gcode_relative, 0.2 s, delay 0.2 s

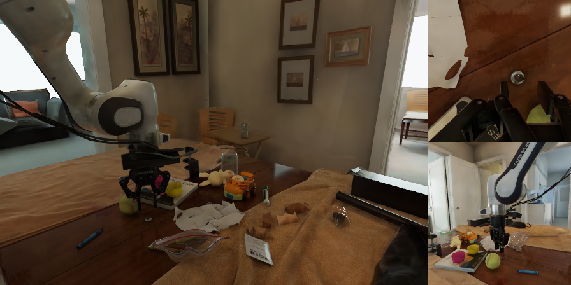R 500 169 51, -2 -1 -100, -95 32 1, 39. Camera 207 -453 415, 64 72 -26, 75 -66 -1

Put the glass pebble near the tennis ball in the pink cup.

G91 G1 X0.3 Y0.1 Z0.5 A0.0 B0.0 C0.0 S40.2
